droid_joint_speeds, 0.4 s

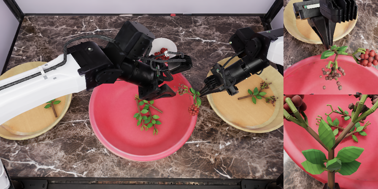R joints 18 109 81 -67 -50 -109, 286 -184 122, -27 73 -63, 87 46 16, 6. L joints -54 113 101 -34 23 22, 267 -69 205, 5 -75 -66, -100 -8 2, 47. Camera -2 2 706, 44 1 -90, 1 -100 -1

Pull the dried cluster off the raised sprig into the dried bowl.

[0.00, 0.01, 0.00, 0.00, -0.02, -0.01, 1.00, -0.07, 0.21, 0.08, 0.14, -0.04, -0.05, 0.50]
